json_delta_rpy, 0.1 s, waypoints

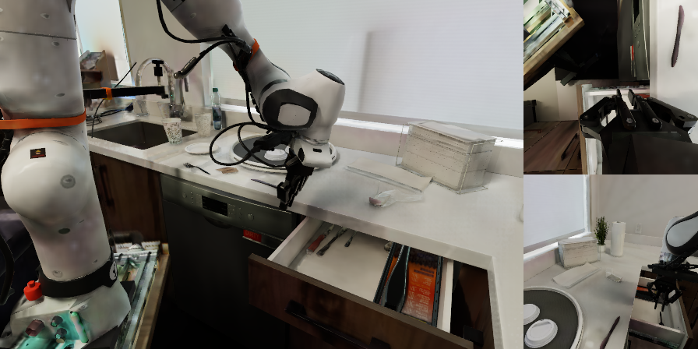R 433 201 46, -21 20 -96, 66 75 1, 23. Camera 287 -493 432, 11 91 -39, 99 -12 0

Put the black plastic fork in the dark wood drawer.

{"arm": {"position": {"x": -37.2, "y": 48.4, "z": 1.3}, "rotation": {"roll": 0.6, "pitch": 1.1, "yaw": -3.0}}}
